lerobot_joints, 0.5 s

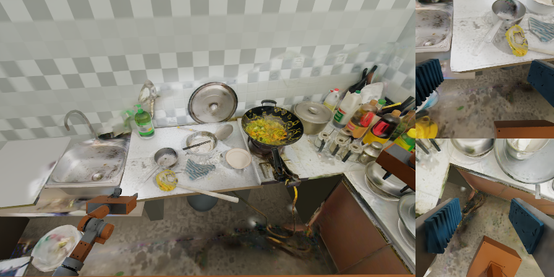R joints 125 -58 -74 -89 3 113 36, 452 -674 409, 18 -36 -92, -90 -44 -1, 51. L joints -80 -88 104 -99 14 44 -19, 520 374 203, 72 -1 -69, -2 -100 0, 88. Torso joints 425. Base. Camera 57 0 1017, 72 0 -70, 0 -100 0
{"right_j1.pos": 125.0, "right_j2.pos": -57.8, "right_j3.pos": -74.4, "right_j4.pos": -89.3, "right_j5.pos": 2.8, "right_j6.pos": 113.2, "right_j7.pos": 36.1, "right_grip.pos": 58, "left_j1.pos": -80.5, "left_j2.pos": -88.0, "left_j3.pos": 104.0, "left_j4.pos": -98.7, "left_j5.pos": 13.7, "left_j6.pos": 44.4, "left_j7.pos": -18.5, "left_grip.pos": 100, "t1.pos": 425.0, "forward.pos": 0.0, "left.pos": 0.0, "turn_left.pos": 0.0}

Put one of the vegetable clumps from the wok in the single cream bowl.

{"right_j1.pos": 125.0, "right_j2.pos": -57.8, "right_j3.pos": -74.4, "right_j4.pos": -89.3, "right_j5.pos": 2.8, "right_j6.pos": 113.2, "right_j7.pos": 36.1, "right_grip.pos": 56, "left_j1.pos": -80.5, "left_j2.pos": -88.0, "left_j3.pos": 104.0, "left_j4.pos": -98.7, "left_j5.pos": 13.7, "left_j6.pos": 44.4, "left_j7.pos": -18.5, "left_grip.pos": 100, "t1.pos": 425.0, "forward.pos": 23.8, "left.pos": -6.3, "turn_left.pos": 2.3}
